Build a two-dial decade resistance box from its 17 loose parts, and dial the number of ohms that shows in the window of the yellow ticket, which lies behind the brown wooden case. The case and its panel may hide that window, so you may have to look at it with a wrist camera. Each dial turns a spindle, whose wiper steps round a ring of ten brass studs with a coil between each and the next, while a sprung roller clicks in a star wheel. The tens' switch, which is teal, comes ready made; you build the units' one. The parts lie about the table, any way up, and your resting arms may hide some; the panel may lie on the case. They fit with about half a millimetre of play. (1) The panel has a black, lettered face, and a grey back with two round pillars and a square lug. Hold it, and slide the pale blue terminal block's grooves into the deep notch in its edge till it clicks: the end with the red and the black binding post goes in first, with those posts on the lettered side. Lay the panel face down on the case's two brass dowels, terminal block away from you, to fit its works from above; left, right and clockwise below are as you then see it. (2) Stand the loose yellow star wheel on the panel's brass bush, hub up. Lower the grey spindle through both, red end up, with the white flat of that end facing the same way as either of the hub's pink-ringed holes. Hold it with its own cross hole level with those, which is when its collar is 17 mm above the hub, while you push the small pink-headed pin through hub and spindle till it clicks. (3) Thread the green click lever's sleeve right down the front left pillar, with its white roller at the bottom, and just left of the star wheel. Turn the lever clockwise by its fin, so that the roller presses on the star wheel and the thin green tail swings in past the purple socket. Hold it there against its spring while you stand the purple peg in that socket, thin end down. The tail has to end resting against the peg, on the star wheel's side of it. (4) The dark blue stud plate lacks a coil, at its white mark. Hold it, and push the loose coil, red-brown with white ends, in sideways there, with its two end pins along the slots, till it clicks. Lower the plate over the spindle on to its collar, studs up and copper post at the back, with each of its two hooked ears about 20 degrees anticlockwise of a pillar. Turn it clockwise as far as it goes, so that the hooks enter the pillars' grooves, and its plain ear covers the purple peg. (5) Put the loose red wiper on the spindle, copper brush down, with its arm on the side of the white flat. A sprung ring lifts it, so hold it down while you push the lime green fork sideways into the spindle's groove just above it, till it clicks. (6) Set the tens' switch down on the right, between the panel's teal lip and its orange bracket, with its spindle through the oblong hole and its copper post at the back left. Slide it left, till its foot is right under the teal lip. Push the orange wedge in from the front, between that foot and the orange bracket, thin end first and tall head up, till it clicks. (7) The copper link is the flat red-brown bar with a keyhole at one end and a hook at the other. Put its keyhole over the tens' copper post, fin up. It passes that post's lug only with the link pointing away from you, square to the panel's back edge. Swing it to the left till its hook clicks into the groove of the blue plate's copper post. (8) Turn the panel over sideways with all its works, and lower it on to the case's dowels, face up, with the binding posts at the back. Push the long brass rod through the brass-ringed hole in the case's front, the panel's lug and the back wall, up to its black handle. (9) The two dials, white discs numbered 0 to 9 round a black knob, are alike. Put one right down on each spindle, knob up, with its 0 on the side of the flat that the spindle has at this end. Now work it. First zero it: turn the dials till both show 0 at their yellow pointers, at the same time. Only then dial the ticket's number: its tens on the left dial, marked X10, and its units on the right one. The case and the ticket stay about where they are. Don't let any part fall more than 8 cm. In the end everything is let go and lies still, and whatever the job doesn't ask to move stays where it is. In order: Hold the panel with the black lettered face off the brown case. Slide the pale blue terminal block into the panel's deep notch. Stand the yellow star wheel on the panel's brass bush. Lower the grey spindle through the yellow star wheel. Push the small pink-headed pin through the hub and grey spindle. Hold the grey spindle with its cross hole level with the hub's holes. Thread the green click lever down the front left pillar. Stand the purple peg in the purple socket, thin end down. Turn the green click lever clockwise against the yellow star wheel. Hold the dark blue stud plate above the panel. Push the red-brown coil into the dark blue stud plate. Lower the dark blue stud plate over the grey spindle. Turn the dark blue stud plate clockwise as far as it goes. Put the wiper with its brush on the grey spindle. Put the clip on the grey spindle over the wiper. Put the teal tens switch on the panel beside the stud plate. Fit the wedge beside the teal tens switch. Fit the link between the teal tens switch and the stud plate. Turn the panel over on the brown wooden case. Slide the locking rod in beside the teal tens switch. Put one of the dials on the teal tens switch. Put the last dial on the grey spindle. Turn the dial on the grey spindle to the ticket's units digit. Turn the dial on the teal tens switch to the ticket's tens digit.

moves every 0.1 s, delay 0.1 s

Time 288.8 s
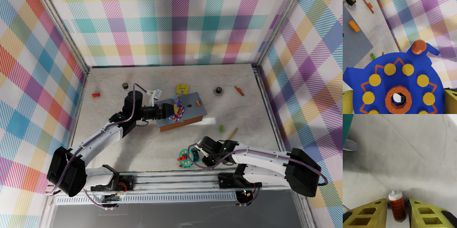C560 R546740321484598515570500572012 L503679358593527525535414462084

R502503499498500499489
R503503498498500498489
R502503498498499498489
R502503497
R502502498
R502502498
R502502498
R502502498
R502502498
R502502498
R502502498
R502502498
R502502498
R502502498
R502502498
R502502498
R501498499499500499490 L502501502497499501490
R500493500500500500490 L504500504494498502490
R500487500 L506502508489496504490
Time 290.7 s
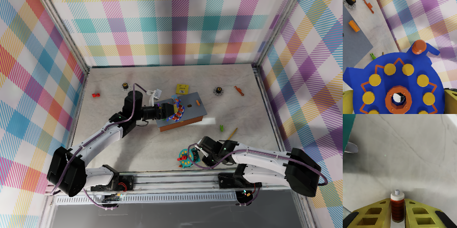C560 R545740321484597515570500572012 L504679358593527525535414462084

R500481500 L509507510484494506490
R499472501 L510516512478491509490
R499467501 L510522512475489511490
R496463505503498502490 L508525511473487512490
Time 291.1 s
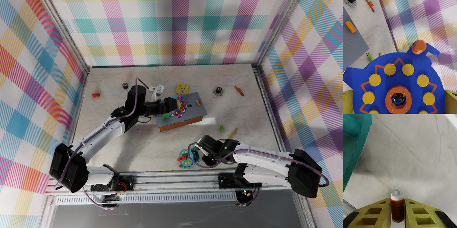C560 R544735322482597517570501572012 L507676361591532525538411476084

R494461510506497503490 L507526510473486513490
R488460517510495505490 L505527509473486514490
R484460522514493507490 L504527508474486514490
R487469518512493505490 L501526505480488512490
